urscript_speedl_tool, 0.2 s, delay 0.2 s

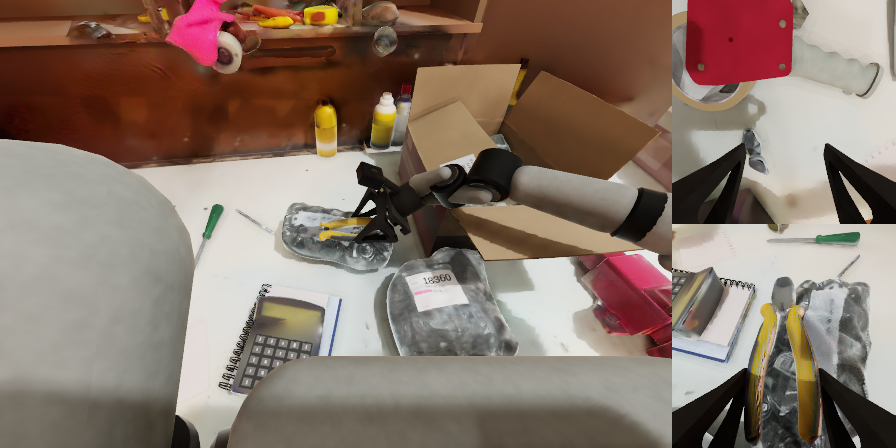R 44 400 379, -77 64 -4, -4 1 100, 61. L -489 403 315, 1 99 11, 96 3 -28, 70. Base. Camera 517, 0 72 70, 100 0 0

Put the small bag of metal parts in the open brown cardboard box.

speedl(in_tool([0.000, 0.000, 0.000, 0.00, 0.00, 0.00]), a=5) # right
rq_move(171) # right
speedl(in_tool([-0.092, -0.084, -0.025, 0.06, -0.06, -0.68]), a=5) # left
rq_move(56) # left
set_base([0.000, 0.000, 0.00])
